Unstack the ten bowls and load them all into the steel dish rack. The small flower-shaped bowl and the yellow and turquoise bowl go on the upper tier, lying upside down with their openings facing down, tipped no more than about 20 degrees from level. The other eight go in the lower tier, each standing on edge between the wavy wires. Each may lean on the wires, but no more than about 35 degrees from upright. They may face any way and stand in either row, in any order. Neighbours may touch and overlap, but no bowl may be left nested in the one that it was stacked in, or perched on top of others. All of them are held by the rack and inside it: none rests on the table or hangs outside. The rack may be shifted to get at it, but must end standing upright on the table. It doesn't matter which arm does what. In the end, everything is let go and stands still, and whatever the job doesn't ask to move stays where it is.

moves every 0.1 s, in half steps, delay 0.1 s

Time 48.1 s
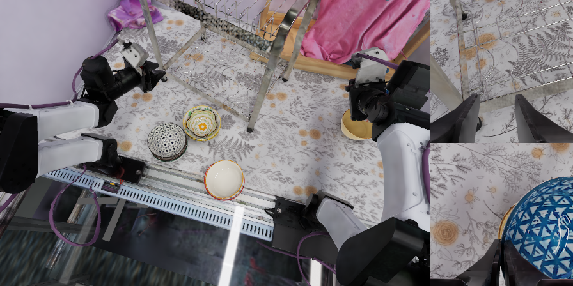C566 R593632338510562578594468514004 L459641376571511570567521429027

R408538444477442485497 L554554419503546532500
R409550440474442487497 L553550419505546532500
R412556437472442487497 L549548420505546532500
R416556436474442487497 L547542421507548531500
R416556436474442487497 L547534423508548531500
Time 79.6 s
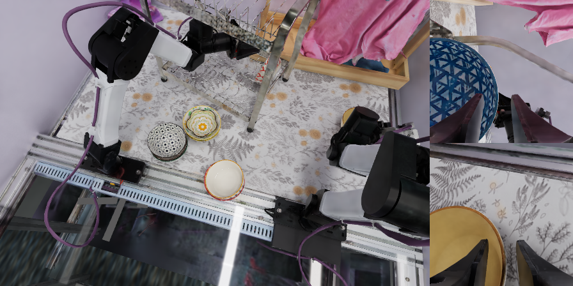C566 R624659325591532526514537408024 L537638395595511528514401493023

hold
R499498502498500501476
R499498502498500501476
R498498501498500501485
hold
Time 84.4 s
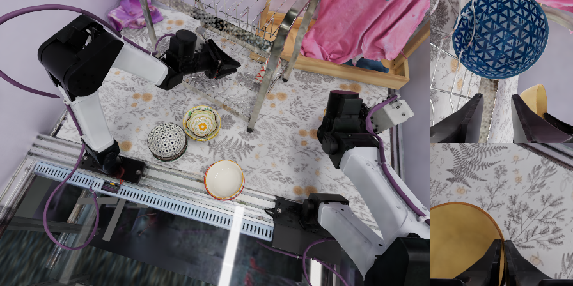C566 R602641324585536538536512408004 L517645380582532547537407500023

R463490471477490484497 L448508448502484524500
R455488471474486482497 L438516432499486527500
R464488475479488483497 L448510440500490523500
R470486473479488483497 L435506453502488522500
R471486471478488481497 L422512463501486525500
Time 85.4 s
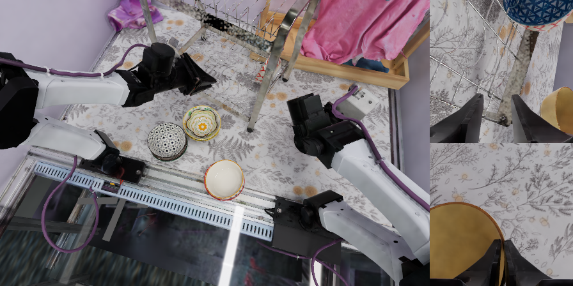C566 R583638323575539553559496420004 L496643363567547558556417503023

R463482471474476472497 L388518485500488529500
R464482468473476468497 L388518485500488529500
R472482466475478468497 L394526485498490530500
R474480466474476466497 L393532481496492530500
R475478468476476465497 L395530481495492528500
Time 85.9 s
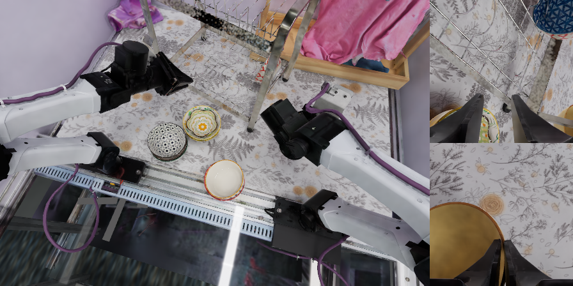C566 R570637322566543562573485433004 L478640363556551565564423505023

R475476468476474465497 L397528480495492526500
R469476469475474463497 L400524476497494526500
R467476470473472462497 L403526473495494526500
R467478472473472462497 L409526471495494526500
R463478471473470462497 L409524469495494526500
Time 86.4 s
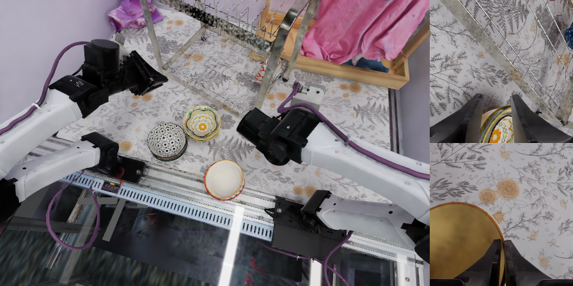C566 R557635320557544569582473449004 L459639363543555572572431510023

R457478470473470462497 L409518469497494526500
R455478471472470460497 L413512470498494523500
R452478476474470457497 L416500475501490520500
R454476482473470455497 L420488480505486517500
R454474484475470453497 L422478486509482516500
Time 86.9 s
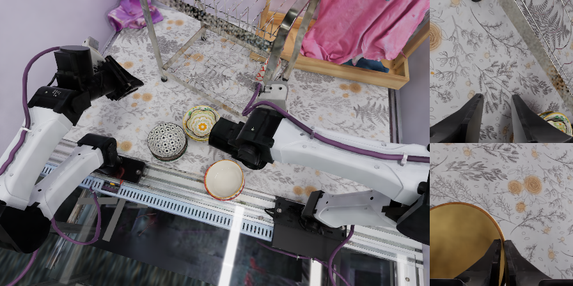C566 R541632319548546575587463467004 L440640360527558577578440518023

R455470496475472447497 L439474490509486512500
R456468506476472442497 L459476493509492510500
R459466515477472438497 L474480495506496507500
R482470509480476443497 L486484495504500505500
R486466516482476441497 L495482497
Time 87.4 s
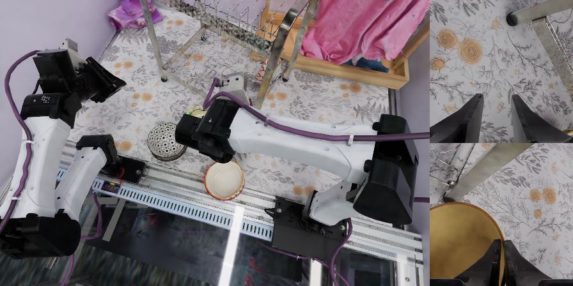C566 R524629323543547577585451482004 L429638359513557581579445526023

R486460525483478438497 L501482498504504501500
R474454540485478436497 L504484499504504501500
R486460531488480441497 L504484499504504501500
R498458538489482437497 L504484499
R505452548492482432497 L504484499
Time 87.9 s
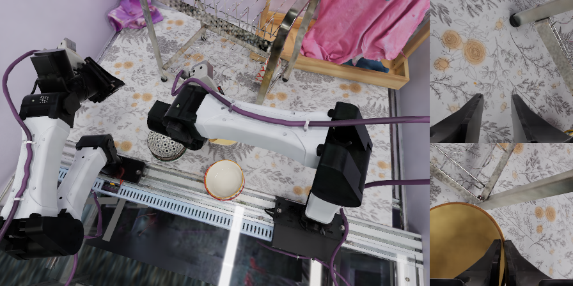C566 R511627329541547578580441493004 L428638358513557581580445525023

R495444566493482427497 L502490499
R507452550494484433497
R512454551492486434497
R515452556492488432497
R507444573493490429497
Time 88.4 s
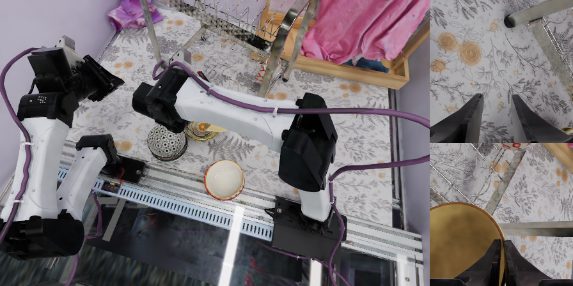C566 R504625340544543579570429499004 L429636358514555582580445523023

R516452558495492435497
R528460559491494430497
R537462558488496427497
R534460565491498428497
R550470569489502428497
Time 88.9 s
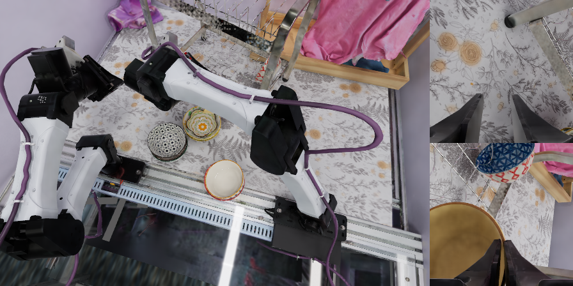C566 R501623355549537579559420501004 L429636358514555582580445523023

R568480566484506426497
R568480550483506430497
R575486540482508432497
R577490524480508435497
R576492514479508437497
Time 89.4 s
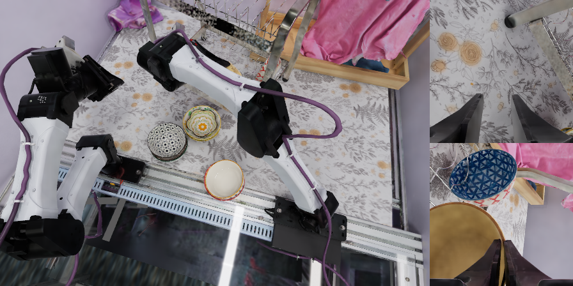C566 R508627369560531574545411501004 L429636358514555582580445523023

R569488508480506441497
R560490500478504444497
R552488494479502448497
R546488487480500449497
R542488486480498451497
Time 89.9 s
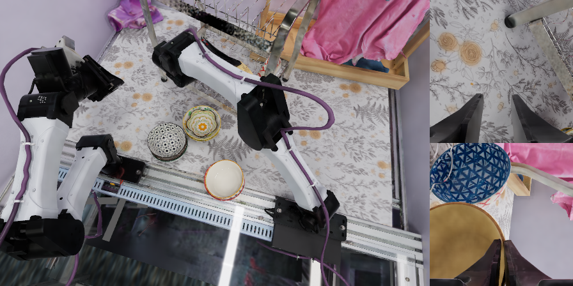C566 R516631373568529568537407502004 L429636358514555582580445523023

R541490485480498451497
R540488487482498455497
R539480489484498457497
R537480490485498459497
R534476489485498459497
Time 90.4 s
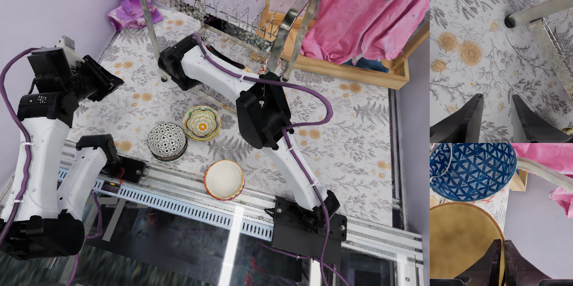C566 R520635373570528565532406506004 L429636358514555582580445523023

R530472488486496458497
R525472487487496460497
R523472487486496458497
R523472487487496460497
R523470487485494461497
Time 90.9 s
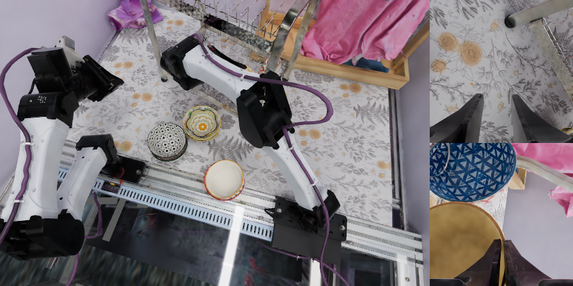C566 R521635373571527565531405506004 L429636358514555582580445523023

R522470488486494464497
R518472489487496468497
R512468492494498479497
R509468494496498485497
R505478496498498492497
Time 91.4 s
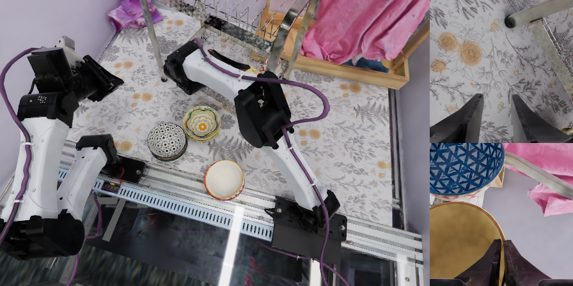C566 R523634372573520565517402511004 L429636358514555582580445523023

R501490498
R499494498
R499496498
hold
hold
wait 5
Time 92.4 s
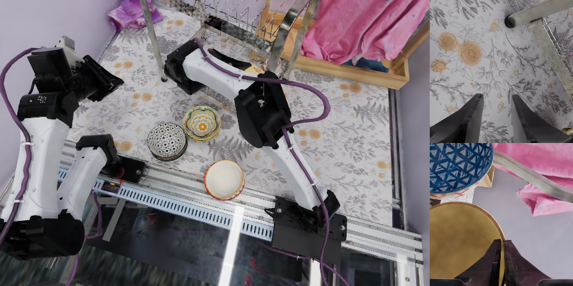C566 R524632371574518565513402512004 L429636358514555582580445523023

R501512498
R502526499503500503497
R500528500
R499530502
R497524503502500501497
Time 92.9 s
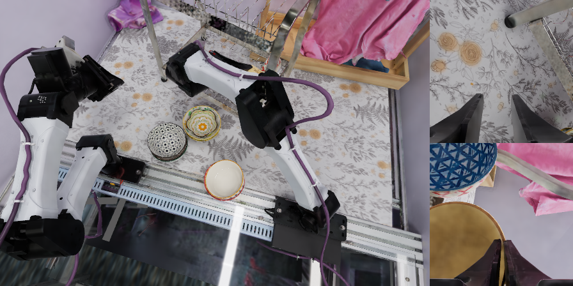C566 R525633371573518565514402512004 L429636358514555582580445523023

R498526501
R498526501498498499497
R498528499
R498528499
R494518502
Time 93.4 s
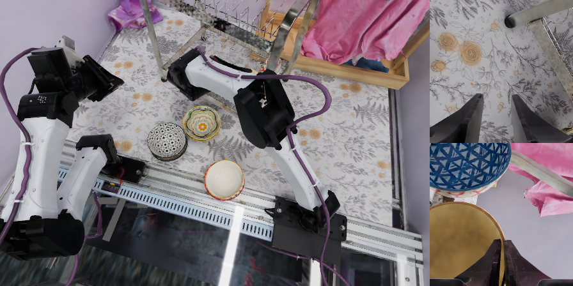C566 R525638370573518565512402513004 L429636358514555582580445523023

R494510502
R494510502
R496508501
R496508499
R496508499
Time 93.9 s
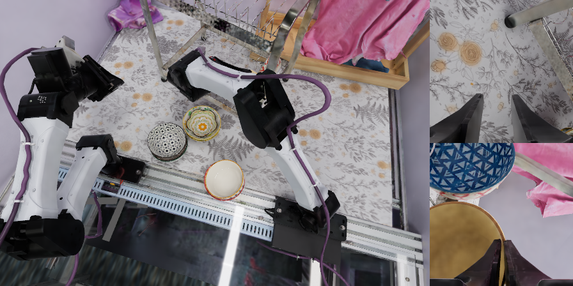C566 R525638371573518566513402512004 L429636358514555582580445523023

R496506499
R496506499
R498506499
R498506501
R498506501
R500506500
R500506500
R500506500
R500506500
R500504500
R500504500
R500504500
R500504500
R500504500
R500504500
hold
R494510502
R486516504499498504497
R489516505502500506497
R495518505503500510497
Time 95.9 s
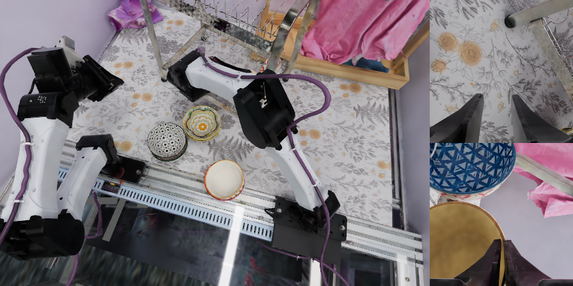C566 R525639371573518566514402511004 L429636358514555582580445523023

R497516505502500508497
R497516503500500506497
R497504503
hold
R498498501499500502521
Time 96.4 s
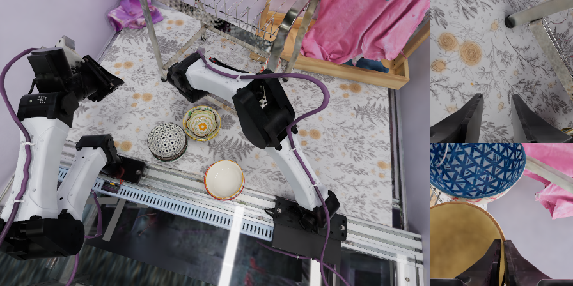C566 R524641371572519566517402510004 L429636358514555582580445523023

R498498501499500502521
R498498501501500502519
hold
hold
hold
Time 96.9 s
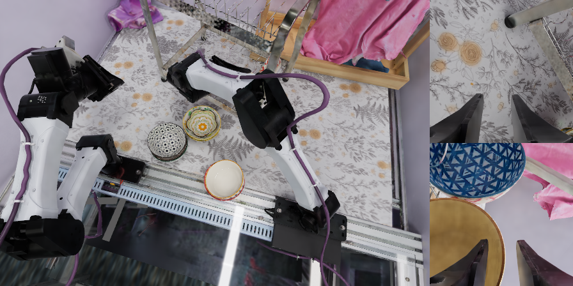C566 R524641371572519566515402512025 L429636358514555582580445523023

hold
R494496500501502502500
R489494499498502501500
R484498502499500502500
R485518504
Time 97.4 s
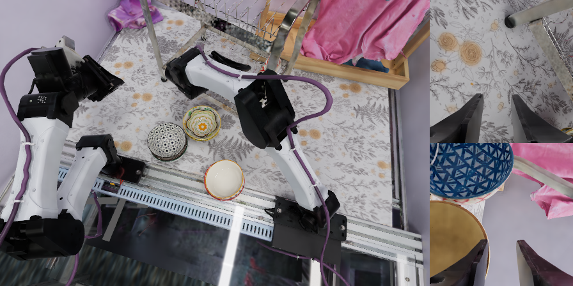C566 R523636372572519566518402509025 L429636358514555582580445523023

R483538505493500496500
R479538508493500496500
R477538508
R481534505495500497500
R484532502
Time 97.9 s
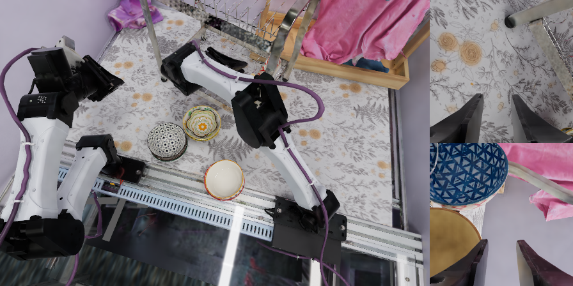C566 R520636374572519567518402508025 L429636358514555582580445523023

R492534500
R495534497493500498500
R496534499495500497500
R496536499
R496536499495500497500
R496534499
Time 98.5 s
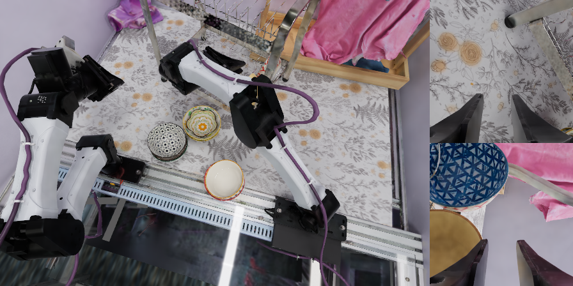C566 R519636374572519567518402508025 L429636358514555582580445523023

R498528499
R498518499
R499508498
hold
hold
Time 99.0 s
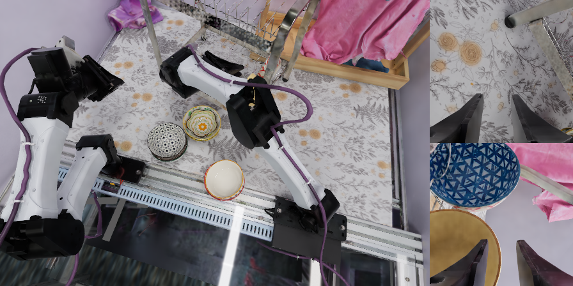C566 R519639374572519567517402510025 L429636358514555582580445523023

R485502500497500511500
R469498500496500522500
R451504495496498538492
R442508487495498549492
R447508473494496554490
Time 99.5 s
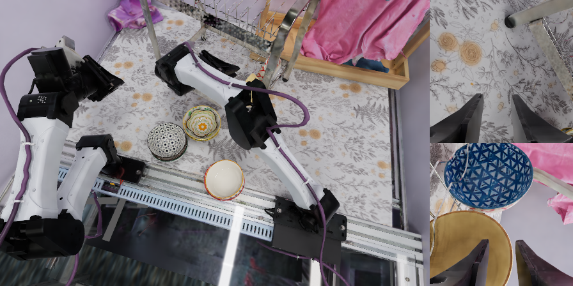C566 R514641374570528566527404512020 L429636358514555582580445523023

R446496471496496561500
R450480468501498566500
R450460468505498571500
R451454466507500573500
R451460466505498571500
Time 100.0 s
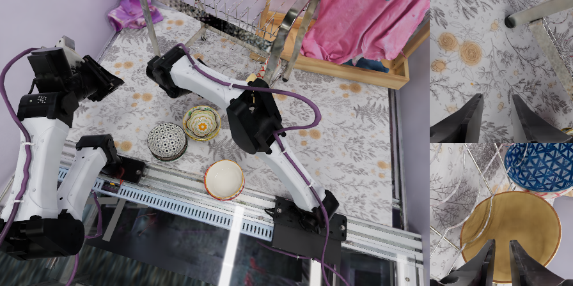C566 R507646366558551564552417519013 L429636358514555582580445523023

R453470465503498572500
R453476465503498570500
R456478468501500570500
R457474470503500572500
R459474470503500572500
